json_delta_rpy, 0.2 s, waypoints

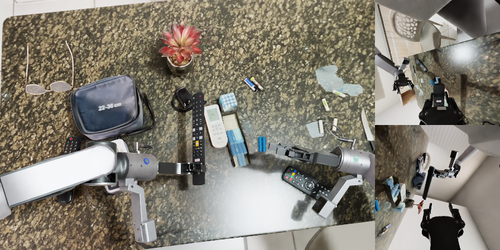R 334 -218 188, 22 97 10, -35 -2 94, 55. L 304 -21 139, 4 -70 -71, 7 71 -70, 38. Camera 182 3 986, 27 -1 -96, -5 -100 0

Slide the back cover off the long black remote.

{"right": {"position": {"x": -2.9, "y": 40.9, "z": 1.6}, "rotation": {"roll": 0.4, "pitch": -0.2, "yaw": 0.3}, "grip": 0.79}, "left": {"position": {"x": 6.7, "y": 13.4, "z": 10.9}, "rotation": {"roll": -9.5, "pitch": -2.5, "yaw": -3.8}, "grip": 0.00}}
